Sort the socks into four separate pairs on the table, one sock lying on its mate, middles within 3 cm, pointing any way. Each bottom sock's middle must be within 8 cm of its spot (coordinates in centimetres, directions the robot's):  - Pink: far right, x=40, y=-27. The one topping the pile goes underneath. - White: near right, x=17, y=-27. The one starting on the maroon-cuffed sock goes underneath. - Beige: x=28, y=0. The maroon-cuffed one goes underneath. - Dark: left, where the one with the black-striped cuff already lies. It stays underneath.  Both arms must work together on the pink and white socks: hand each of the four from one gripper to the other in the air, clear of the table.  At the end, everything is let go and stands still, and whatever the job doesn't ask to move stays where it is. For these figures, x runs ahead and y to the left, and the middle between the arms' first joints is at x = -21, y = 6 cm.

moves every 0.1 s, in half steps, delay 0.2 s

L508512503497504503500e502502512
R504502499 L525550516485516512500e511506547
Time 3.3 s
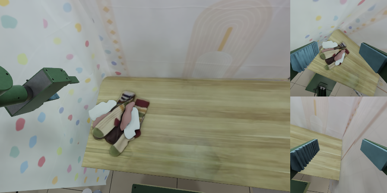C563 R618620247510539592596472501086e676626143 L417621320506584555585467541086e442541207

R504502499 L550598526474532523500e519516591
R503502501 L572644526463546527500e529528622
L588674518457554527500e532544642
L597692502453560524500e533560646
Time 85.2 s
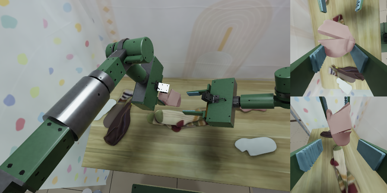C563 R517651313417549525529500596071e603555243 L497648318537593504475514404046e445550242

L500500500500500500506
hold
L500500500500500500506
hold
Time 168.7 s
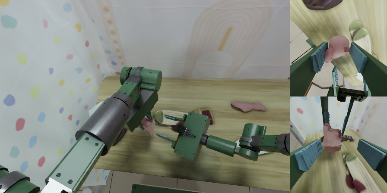C563 R494666297417535543544492590072e583563254 L478667301504599487561508579046e456556240

L511476507496500500500
L509478507
L503490503
hold
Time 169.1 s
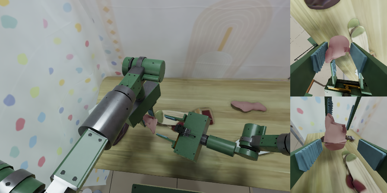C563 R494666297417535543544492590072e583563254 L480662303504599484561510578046e456557241

hold
hold
R496500500498496501500e503502503
R484502502497490503500e504512511
R471506507497484508500e501524521
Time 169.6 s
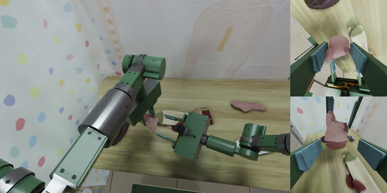C563 R493666296416535542543493590072e583564255 L480662303504599484562510578046e456557241

R466512506495482508500e500532528
R471518507493482505500e502534527
R478518508494484502500e502528523
R488514507496488501500e501520515
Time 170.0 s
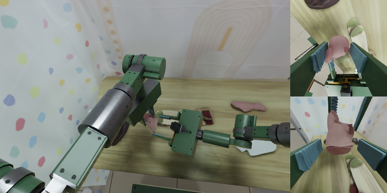C563 R487668298410532530532499595072e583568259 L480662303504599484562510578046e456557241

R495508504e500508506
hold
hold
hold
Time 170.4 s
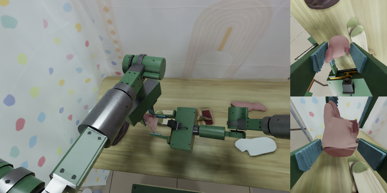C563 R485670299409532525527501596072e583572261 L480662303504599484562510578046e456557241

hold
R500500500500500500495
R500500500500500500495
R500500500500500500493
R500500500500500500493
R500500500500500500493
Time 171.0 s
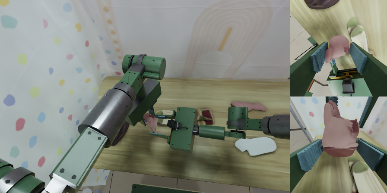C563 R485670299409532525527501596065e583572261 L480662303504599484562510578046e456557241

R500500500500500500493
R500500500500500500493
R500500500500500500493
R500500500500500500493
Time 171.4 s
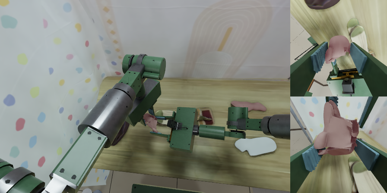C563 R485670299409532525527501596059e583572261 L480662303504599484561510578046e456557241

R500500500500500500493
R500500500500500500493
R500500500500500500493
R500500500500500500493
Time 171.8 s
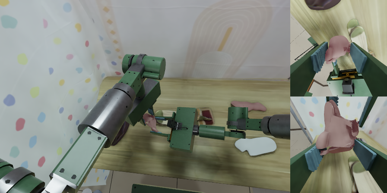C563 R485670299409532525527501596055e583572261 L480662303504599485561510579046e456557241

R500500500500500500495
R500500500500500500506
hold
hold
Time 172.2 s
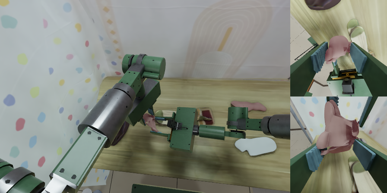C563 R485670299409532525527501596054e583572261 L480662303504599485561510579046e456557242

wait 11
L500500500498500501540
L500500500498500501540
L500500500500500500526
L500500500500500500506
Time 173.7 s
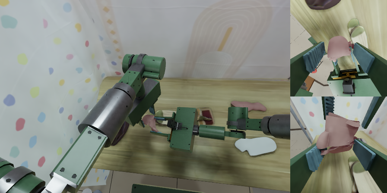C563 R485670299409532525527501596054e583572261 L480662303504599484562511578080e456557242

hold
hold
hold
L498488501
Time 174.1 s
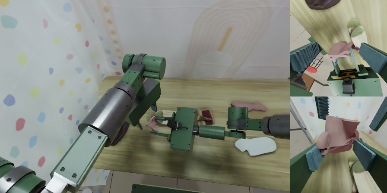C563 R485670299409532525527501596054e583572261 L480662303504599484562511578086e456556242

L494478502
L492474501
L492472501
L492472501
L492472501
